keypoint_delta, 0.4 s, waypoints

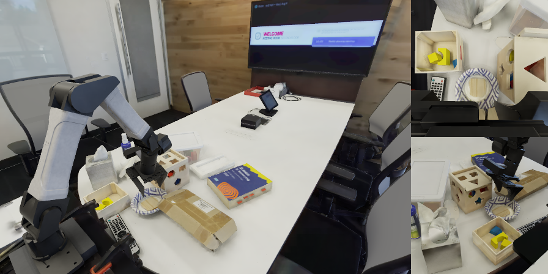R -227 545 624, -29 92 28, 70 0 72, 74. Camera 640, -1 45 89, 100 2 0

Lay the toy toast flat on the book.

R489555506502501505503497505
